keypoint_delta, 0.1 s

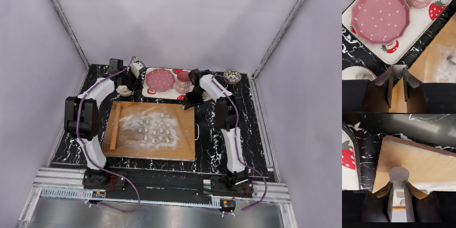R 107 883 571, -14 99 -5, 26 -1 -96, 18. L -148 784 644, 65 57 49, 60 1 -80, 17. Camera 934, 2 86 51, 100 -2 0

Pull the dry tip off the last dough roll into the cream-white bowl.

R499501500504500482495500517 L467500517472509530487510499
